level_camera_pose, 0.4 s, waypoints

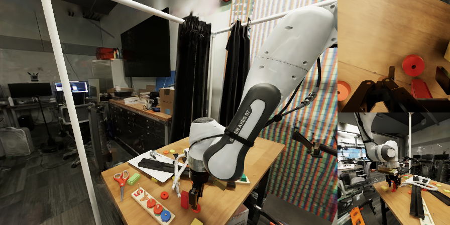R 111 485 439, 1 100 0, -51 0 -86, 59. Camera 525, 0 26 97, 100 1 0
R528621360501600500449500414059

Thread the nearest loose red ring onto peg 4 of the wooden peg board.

R527628360501600500450500414058
